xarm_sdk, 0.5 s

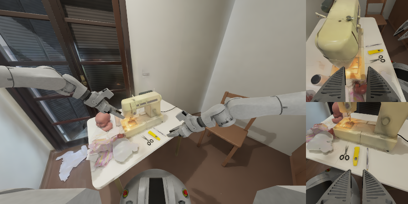R 310 -101 116, 39 51 -76, 80 -60 1, 33. L 396 255 215, 35 -51 -78, -82 -57 0, 65. Base. Camera -124 24 592, 89 -1 -46, -1 -100 0
right.set_servo_cartesian([309.8, -100.5, 115.8, 179.6, -40.1, 53.5])
right.set_gripper_position(236)
left.set_servo_cartesian([395.8, 254.9, 215.1, -179.8, -38.3, -55.5])
left.set_gripper_position(462)
base.move(0.0, 0.0, 0.0)

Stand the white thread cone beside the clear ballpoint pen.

right.set_servo_cartesian([309.8, -100.3, 115.8, 179.7, -40.1, 53.5])
right.set_gripper_position(250)
left.set_servo_cartesian([475.4, 364.9, 148.1, -180.1, -44.0, -28.8])
left.set_gripper_position(471)
